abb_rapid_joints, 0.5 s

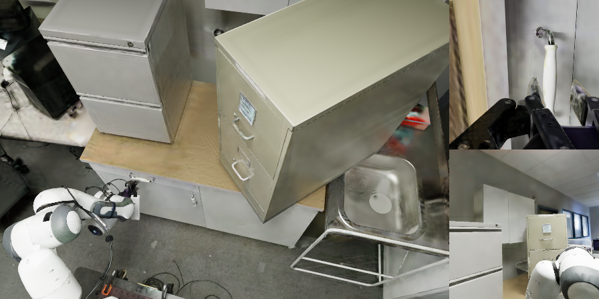R joints 45 41 -21 -122 -148 142 92, 613 186 -56, 87 -3 -49, -49 1 -87, 37. Camera 96 -424 1420, 49 14 -86, 28 -96 0
MoveAbsJ [45.4,41.0,-21.3,-121.9,-148.2,142.3,92.1], vmax, fine, tool0;
g_MoveTo 37.5;

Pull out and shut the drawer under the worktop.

MoveAbsJ [41.1,49.0,-20.0,-110.7,-148.7,145.9,91.7], vmax, fine, tool0;
g_MoveTo 38.2;
